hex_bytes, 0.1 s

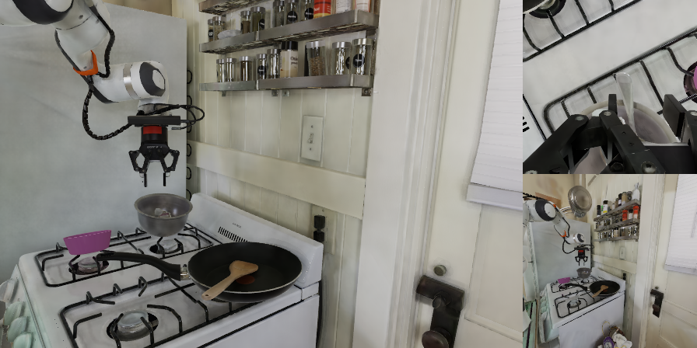R -293 225 976, 9 95 -31, -98 2 -21, 46. Camera 456, 1 19 98, 100 -4 0

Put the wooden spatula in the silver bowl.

8AE7C08317FF7D483E7A3
